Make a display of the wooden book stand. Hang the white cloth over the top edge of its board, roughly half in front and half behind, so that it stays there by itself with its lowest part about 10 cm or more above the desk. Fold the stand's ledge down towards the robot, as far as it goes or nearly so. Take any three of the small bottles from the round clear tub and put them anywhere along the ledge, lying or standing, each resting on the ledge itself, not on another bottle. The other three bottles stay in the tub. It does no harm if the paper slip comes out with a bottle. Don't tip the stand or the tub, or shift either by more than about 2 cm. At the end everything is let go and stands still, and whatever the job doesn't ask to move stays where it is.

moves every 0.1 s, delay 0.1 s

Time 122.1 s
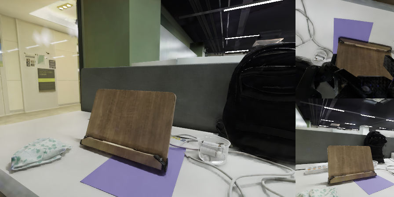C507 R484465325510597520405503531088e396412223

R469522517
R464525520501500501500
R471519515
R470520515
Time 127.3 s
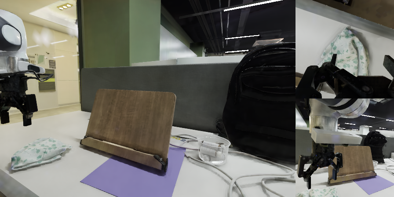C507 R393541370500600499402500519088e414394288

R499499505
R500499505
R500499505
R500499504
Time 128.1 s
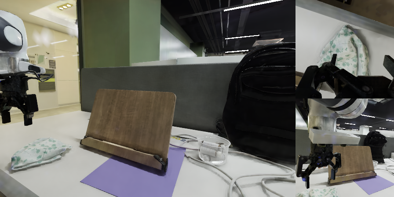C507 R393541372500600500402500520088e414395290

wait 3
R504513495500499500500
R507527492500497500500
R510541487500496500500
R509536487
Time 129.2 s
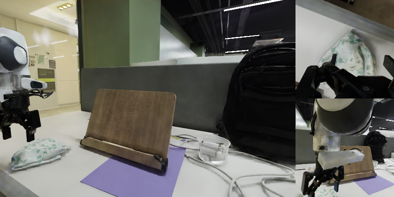C507 R397556368500600500401500514088e418399303

R505528491
R501523494
R500520496
R500514499
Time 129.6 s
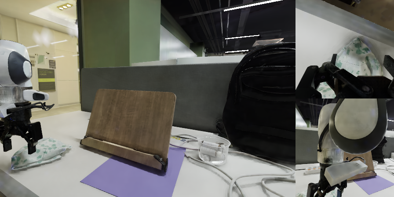C507 R398564366499600500401499513088e420403311

R500512500
R501510501
R502510501
R502511500
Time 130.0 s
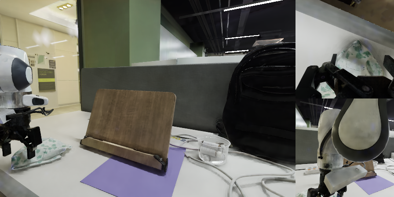C507 R398567366499600500401499513088e420405314

R502511500
R502512500
R502509500
R502506501
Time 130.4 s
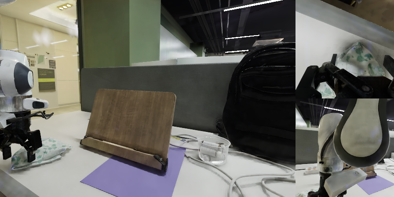C507 R398570366499600500401499513088e419406317

R502503501500500499460
R502501501501500499460
R503500500501500499460
R503500499500500499460
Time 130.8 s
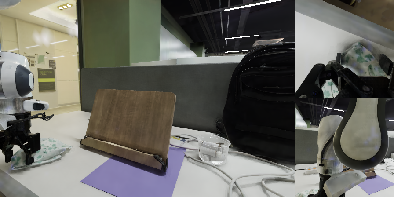C507 R397571366499600500401499513070e419407318

R502500499500500499460
R501500498500500499460
R501500499500500499460
R500500498500500500463
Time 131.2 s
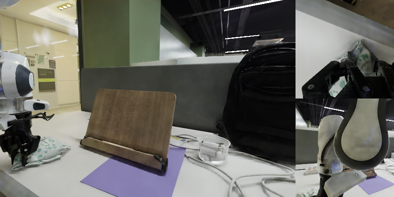C507 R398570366500600501401500513032e418407317

R500504497499499500471
R500506496498500500474
R500506497498500500474
R500505496498500500474
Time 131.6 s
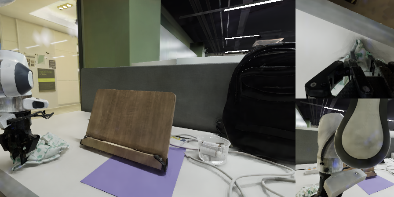C507 R398569367500600501401500513026e418406316

R500505497
R500505497
R500505496
R500505497
R500505496
R500505496
R500505496
R500505496
R500505496
R500505496
R500505496
R500505496
R500505496
R500505496
R500505496
R500505496
R500505497
R500484496
R500462496
R501441496
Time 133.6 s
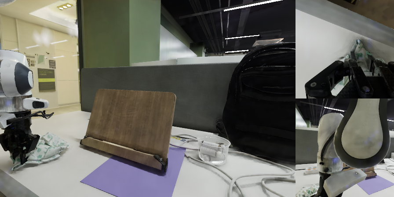C507 R397569367499600501401499514025e418405315

R504424497
R510414494501497497490
R513411490501497497490
R513412487501497496490
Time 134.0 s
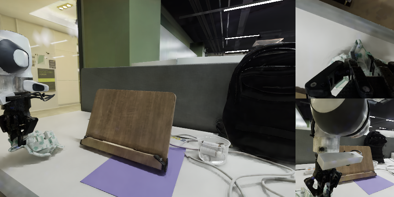C507 R395552369497600499401497515025e417398300

R512414486502497497490
R510416487502498497490
R506417487501498499490
R507418492
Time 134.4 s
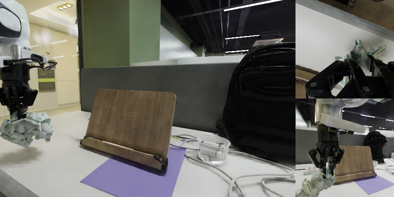C507 R397529368500600499401500515025e411393276

R508419496
R512422503501499501490
R515425508501500501490
R522431515500506502490
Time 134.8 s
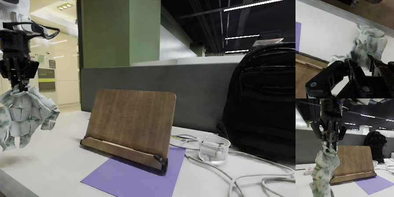C507 R401507369501600500401501516025e409394260

R529435520499512501490
R538443527499516500490
R542449531498518500490
R543455535498518500490
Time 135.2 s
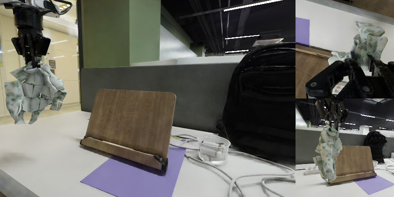C507 R411487377500600502405499530025e409394259

R543459539497518500490
R543461541497518500490
R543461542497518501490
R543461543497518501490
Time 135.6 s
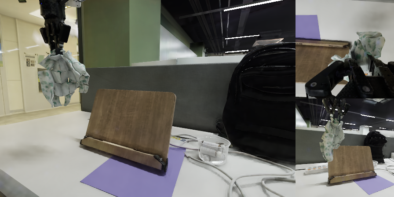C507 R423477387501600503411500546025e411393267

R543460543497518501490
R538464540497517501490
R534467537497515502490
R529472533498513502490
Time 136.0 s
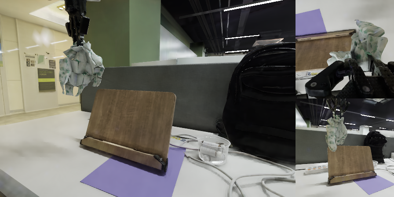C507 R438466400501600502422500563025e417393280

R529475532498512501490
R529477532498511501490
R528479531498510501490
R529483532498507502490
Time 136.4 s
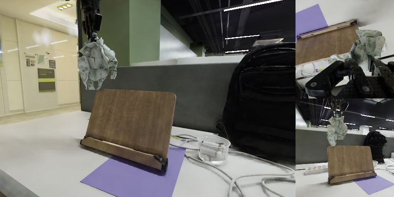C507 R446462409501600502430500571025e422395289

R530485533498503502490
R526488529
R526490530
R525491529
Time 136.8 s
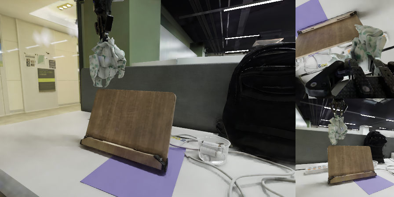C507 R455459418501600501434500575024e428398300

R523492528
R516492520
R513492517
R511492514
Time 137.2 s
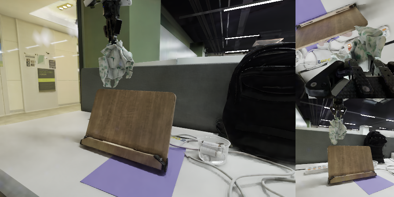C507 R462460425501600501435500576024e433403309

R510491512
R509491510499497501490
R508492508499497501490
R506492507499497501490
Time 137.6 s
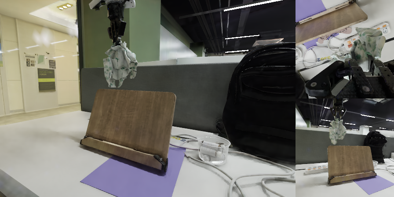C507 R466460429501600500435500576024e436406314

R505492506500497502490
R505492506500497502490
R505492505499496501490
R503491502499496501490
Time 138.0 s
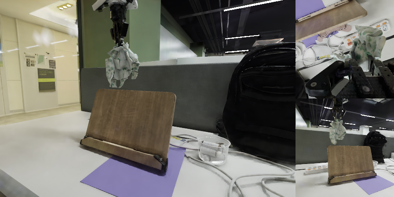C507 R468460432501600501436500577024e438409317

R501491501499496501490
R499491499500496501490
R499491497500496501490
R499491496499496501490
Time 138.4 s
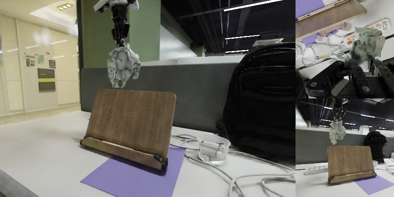C507 R469460433501600500436500577024e438410319

R499491496499496501490
R499492497500497501490
R499495499
R498499499
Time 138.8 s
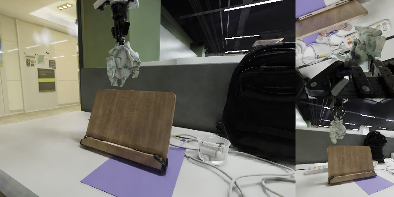C507 R469458433501600500434500575024e438410319

R498500499
R498501499
R498501499
hold
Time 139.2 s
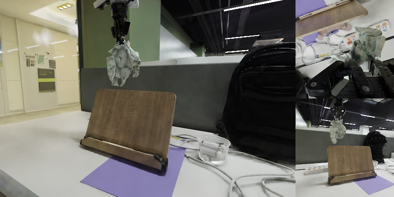C507 R469458433501600500433500574024e438410319

hold
R498501499
hold
hold
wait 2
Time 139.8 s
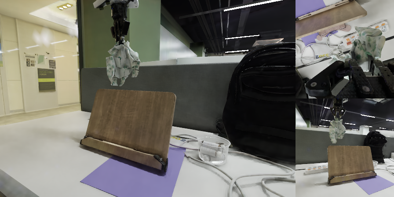C507 R468458433500600500433500574024e438410319

hold
hold
hold
hold
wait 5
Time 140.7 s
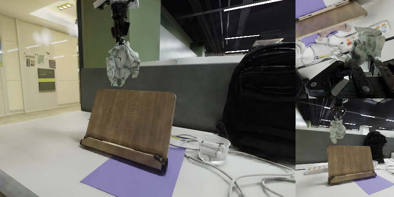C507 R469458432500600500433500574024e438410318

hold
hold
hold
hold
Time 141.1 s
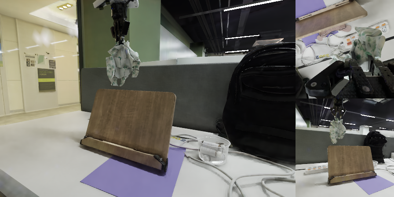C507 R469458432500600500433500574024e438410318

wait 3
R499514499
R498528497
R497541494
R496548491
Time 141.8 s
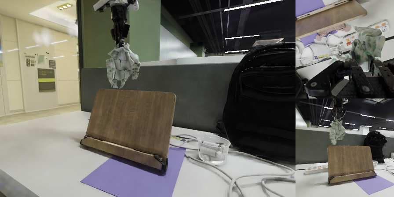C507 R468463433500600501433499574024e438409317

R495549488
R495547487
R493541482
R490536478
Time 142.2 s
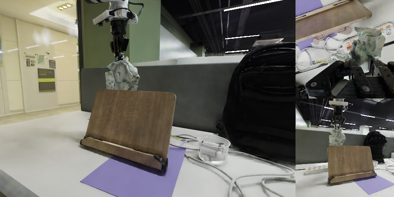C507 R467478431499600500433499574024e437407314

R486523472
R484512467
R482504464
R481501463
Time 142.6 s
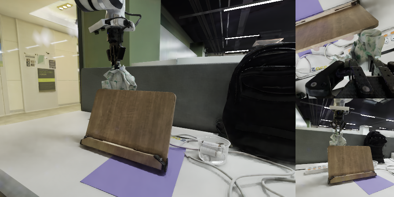C507 R463487424499600500433499574024e434403308

R481502462
R480505462
R481509463
R482513465
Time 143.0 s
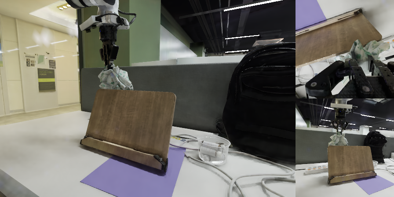C507 R458489414499600500434499575024e429398299

R483518469
R485522474
R486525480
R486526484
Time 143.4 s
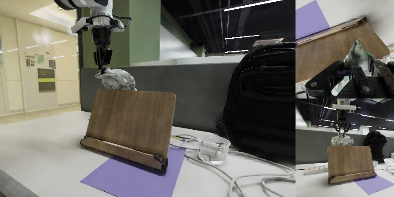C507 R455496404499600500434500575024e426396293

R488526490
R489526494
R490517499
R492515503
